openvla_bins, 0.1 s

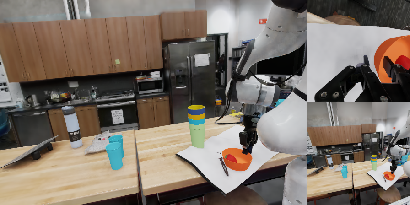R 431 224 719, -11 99 7, -84 -6 -55, 34. Camera 479, -10 -97 -24

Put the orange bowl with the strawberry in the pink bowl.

128 128 128 128 128 127 88
